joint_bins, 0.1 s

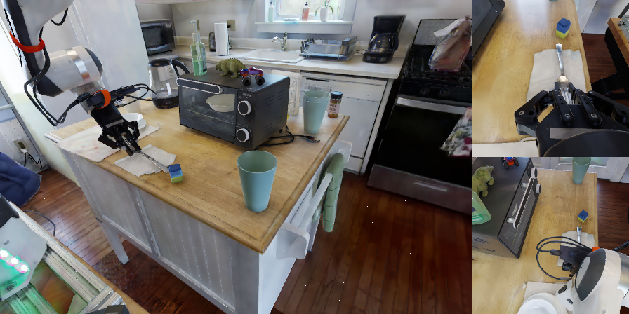R joints -18 31 49 -134 -60 107 -13, 390 88 31, -2 -67 -74, -100 2 1, 26. Camera 12 -551 413, 71 46 -54, 52 -85 -4

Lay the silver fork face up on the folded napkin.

127 129 129 128 128 127 128 0
